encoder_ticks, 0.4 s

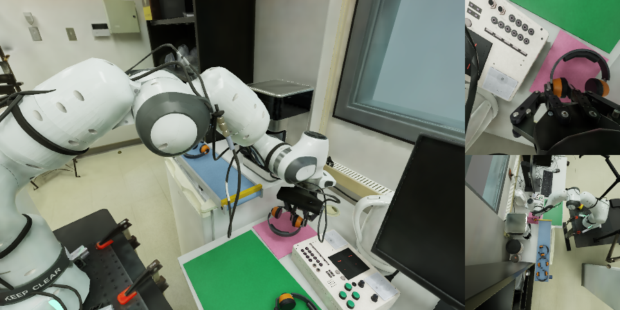R joints -25 59 8 -78 -11 135 -23, 684 -224 77, -1 0 -100, -22 98 0, 35. Camera 106 -503 697, 59 64 -50, 73 -68 -1
1769,2722,2143,1166,1923,3588,1783,35

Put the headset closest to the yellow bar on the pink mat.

1770,2779,2140,1202,1920,3610,1781,0
